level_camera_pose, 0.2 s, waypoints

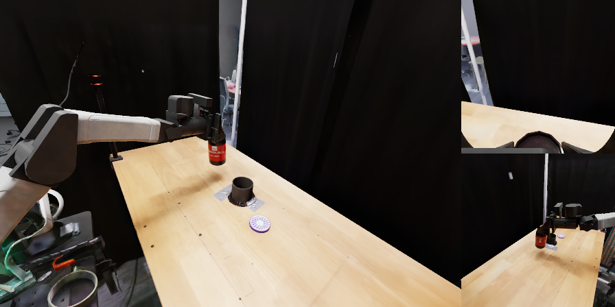R -39 281 685, 64 16 76, 76 2 -65, 57. Camera 480, 2 47 88, 100 -5 0
R490570421564516576576502435057

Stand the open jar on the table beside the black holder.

R496585417568521570572499431016
